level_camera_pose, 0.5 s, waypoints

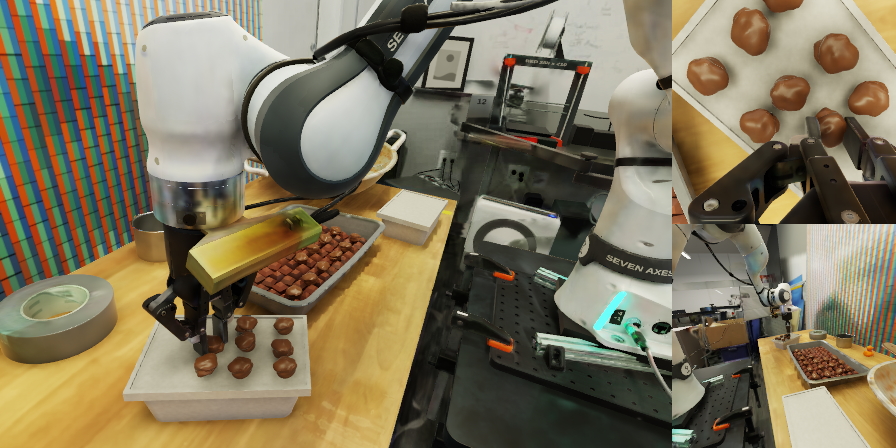R -120 338 356, 1 100 0, -62 1 -79, 20. Camera 414, 4 43 90, 100 -9 0
R470585339501600500438501421020

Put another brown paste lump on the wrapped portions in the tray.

R469576339500600500438500421019
